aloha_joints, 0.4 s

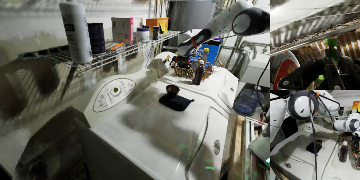R joints -28 41 -8 -86 -18 129 74, 555 -466 50, -16 -27 -95, 98 -13 -13, 8. Camera 287 661 505, 49 -69 -53, -80 -59 3
[-0.496, 0.724, -0.147, -1.497, -0.306, 2.244, 1.290, 0.09]

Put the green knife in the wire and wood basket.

[-0.476, 0.756, -0.162, -1.481, -0.330, 2.292, 1.321, 0.00]
